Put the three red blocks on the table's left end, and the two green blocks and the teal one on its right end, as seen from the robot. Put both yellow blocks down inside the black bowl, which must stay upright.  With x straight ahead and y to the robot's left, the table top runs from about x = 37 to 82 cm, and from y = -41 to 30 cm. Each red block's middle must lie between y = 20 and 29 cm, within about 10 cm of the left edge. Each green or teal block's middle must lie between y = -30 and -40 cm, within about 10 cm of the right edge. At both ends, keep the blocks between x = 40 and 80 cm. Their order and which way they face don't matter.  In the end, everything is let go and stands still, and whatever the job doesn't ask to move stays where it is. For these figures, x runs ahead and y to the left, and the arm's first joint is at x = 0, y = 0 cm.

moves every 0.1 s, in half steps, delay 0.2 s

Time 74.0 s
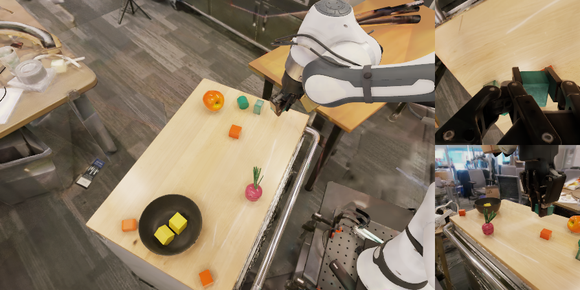C554 R546663404492599513421501439032e627564309

R523626615499492502490
R506628587
R495622567
R489600547
R486578535
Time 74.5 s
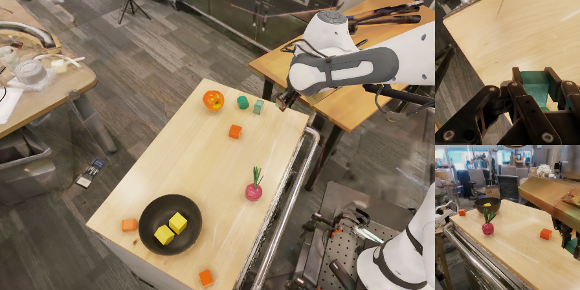C554 R553683423490599510423499436032e609566321

R486556527
R488540521
R491528518
R492520514
R492516512
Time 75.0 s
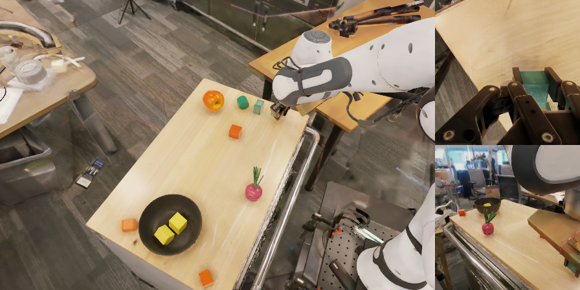C554 R552697427492599510423501436032e595571327

R490512512
R491506510
R491502510
R493498508503498505522
R493496508503498505522
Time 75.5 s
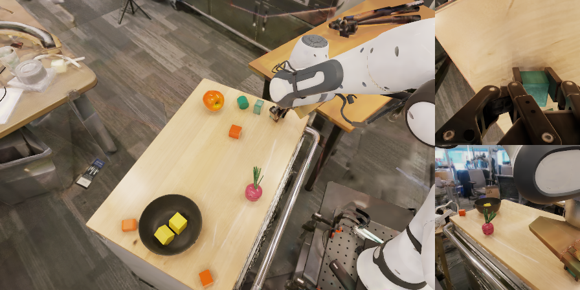C554 R552701428492599510424501436032e592572329

R493496508503498505522
R493496508503498505515
R496498507501500504506
R497500503
hold
